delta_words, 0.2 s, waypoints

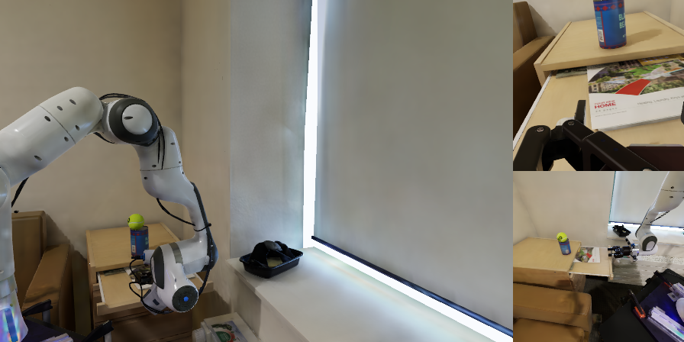R -342 493 1169, -47 17 87, 88 14 45, 90. Camera 529, 0 12 99, 100 -1 0

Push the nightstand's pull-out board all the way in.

R right 20 down 16 near 43 cw 1 tipleft 3
